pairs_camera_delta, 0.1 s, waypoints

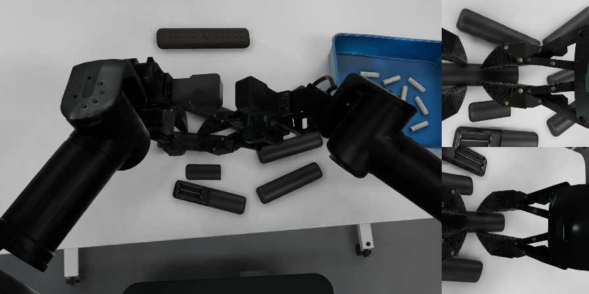R -34 -16 899, -78 18 60, 2 -95 31, 15. L -74 -16 904, 25 32 91, -3 94 -33, 30. Camera 872, 14 -32 -94

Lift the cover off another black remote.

R: position x=+4 y=+6 z=+9 rotation rx=-1.1 ry=+1.3 rz=+0.2 grip=-1 | L: position x=+2 y=-3 z=-8 rotation rx=+0.1 ry=+0.5 rz=+0.5 grip=-6
